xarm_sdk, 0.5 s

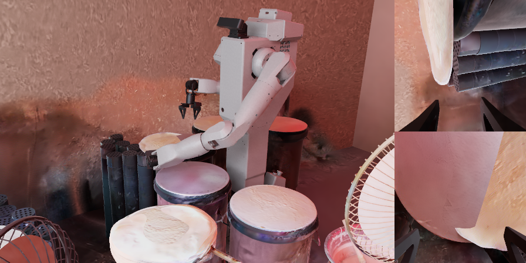R 87 -468 132, 20 18 -96, 98 -5 20, 89. L 460 -303 -3, -34 -88 -34, 12 31 -94, 43. Camera 1369 1487 888, -53 -77 -34, -82 57 0
right.set_servo_cartesian([86.7, -467.7, 131.5, 168.4, -10.7, 89.4])
right.set_gripper_position(843)
left.set_servo_cartesian([460.4, -303.5, -2.9, -109.7, 0.0, 159.0])
left.set_gripper_position(404)

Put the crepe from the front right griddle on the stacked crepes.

right.set_servo_cartesian([79.8, -474.1, 151.0, 168.4, -11.2, 89.6])
right.set_gripper_position(842)
left.set_servo_cartesian([465.9, -303.9, 1.1, -109.5, 0.3, 159.5])
left.set_gripper_position(411)
